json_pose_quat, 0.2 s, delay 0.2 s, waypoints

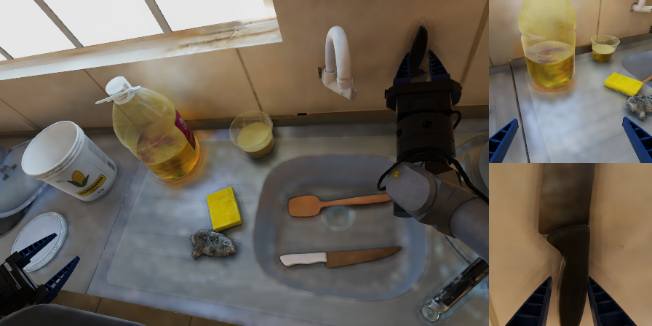R 696 -309 343, 100 -2 9, 3 100 -4, 34. L 245 406 306, 89 -39 -25, -40 -92 1, 101. Camera 155 -212 829, 48 36 -80, 19 -93 -30
{"right": {"position": [0.696, -0.309, 0.343], "rotation": [0.738, -0.006, 0.675, -0.023], "gripper": 0.034}, "left": {"position": [0.245, 0.406, 0.306], "rotation": [0.127, 0.774, -0.160, 0.599], "gripper": 0.101}}

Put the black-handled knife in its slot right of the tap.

{"right": {"position": [0.697, -0.308, 0.334], "rotation": [0.738, -0.007, 0.674, -0.024], "gripper": 0.000}}
